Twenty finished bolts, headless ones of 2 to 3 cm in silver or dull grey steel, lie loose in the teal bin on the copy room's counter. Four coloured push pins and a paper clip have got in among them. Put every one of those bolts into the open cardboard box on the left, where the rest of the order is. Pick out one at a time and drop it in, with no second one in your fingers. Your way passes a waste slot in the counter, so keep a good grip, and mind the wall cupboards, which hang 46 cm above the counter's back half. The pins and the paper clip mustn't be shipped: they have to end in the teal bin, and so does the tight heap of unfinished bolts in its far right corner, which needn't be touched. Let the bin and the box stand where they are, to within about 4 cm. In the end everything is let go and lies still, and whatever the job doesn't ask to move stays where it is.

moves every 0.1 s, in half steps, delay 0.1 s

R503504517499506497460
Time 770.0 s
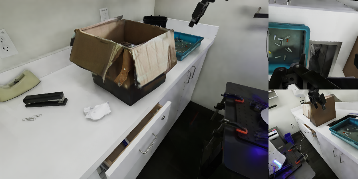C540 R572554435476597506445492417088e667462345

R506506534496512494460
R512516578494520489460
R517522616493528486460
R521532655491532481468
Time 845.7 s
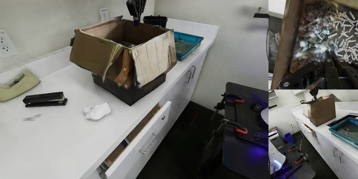C540 R502541398501600500457501410005e615475356

hold
hold
R501500498499500502514
R501498498499500502509
R511490509499494502509
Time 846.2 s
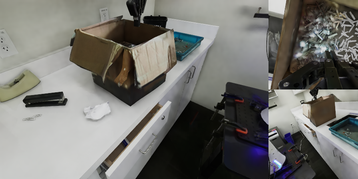C540 R502541398501600500457501410010e615475356

R521482521499486502500
R552470550499476502500
R578458574498468499500
R610460599498462499500
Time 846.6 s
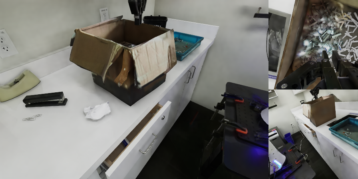C540 R504539403500600500461501408014e616474357

R632468614497458501500
R646490618499456502500
R654510615497452501500
R650532609499450502500
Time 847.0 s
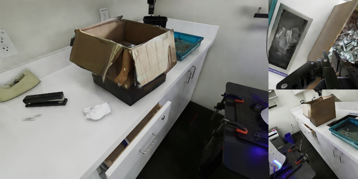C540 R521534422501600500478501402014e623471361

R645548606498448504500
R637564603500446504500
R634574601500446504500
R628584599499446506500
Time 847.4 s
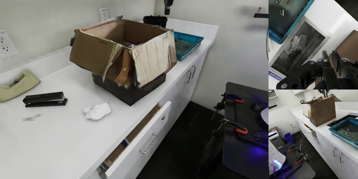C540 R542540442503600499502499400014e631468363

R624590595499446506500
R616600591499446506500
R611606589501448507500
R601618586500450509500
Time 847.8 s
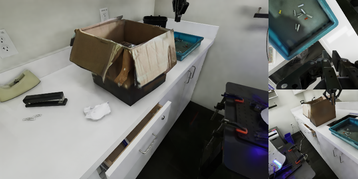C540 R561553458504600500526499403014e634468367

R593628585498454508500
R582642580498458508500
R577648577498460508500
R562650566498464508500
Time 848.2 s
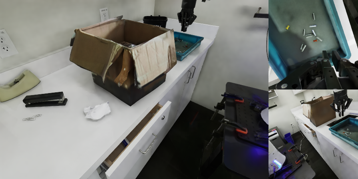C540 R577572472504600500546498411014e633471373

R551648557501468507500
R534630542501478507500
R520614529501486507500
R506584516503492508500
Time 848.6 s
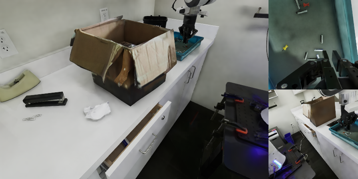C540 R586594480504600499558497418014e629477382

R498560508502494510500
R495532502502496510500
R496512500502496510500
R497500501503498508500
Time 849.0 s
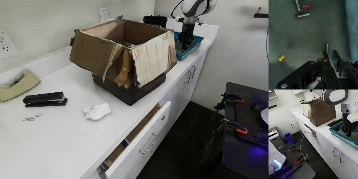C540 R586604482504600499559497420014e626481386

R497496501503498508500
R498496499503498508500
R498496499503498508500
R501498498501498507500
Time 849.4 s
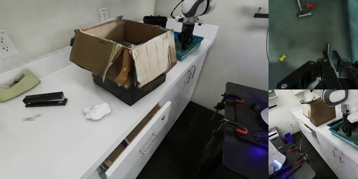C540 R586604482503600499560498420014e626481386

R504498495
R505496494
R503494493
R501492494
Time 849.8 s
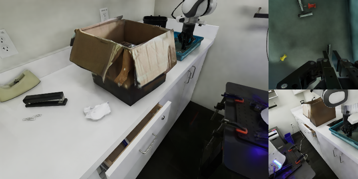C540 R586604482500600500560499420014e626481386

R500494496
hold
hold
hold
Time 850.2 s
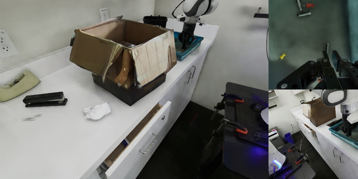C540 R586603482500600500560500420014e627480385

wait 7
R503506503
R504510506
R504514506
R504518506
R502516505
R501514507
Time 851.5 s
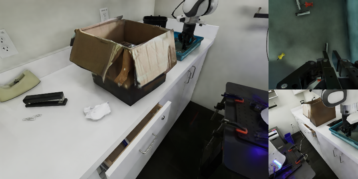C540 R586604481500600499560499420014e627480385

R501510507
R501508507
R501508507
R501508507
R501508507
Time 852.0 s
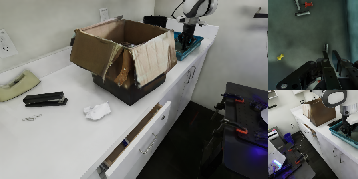C540 R586605481500600499560499420014e627481386

R502506505
R500502504
R500500504
R498498504
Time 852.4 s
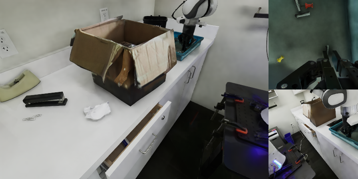C540 R587606482500600500560500420014e626481386

R498498504
R498498504
R498498504
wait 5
R499506497
R498510499
R498512499
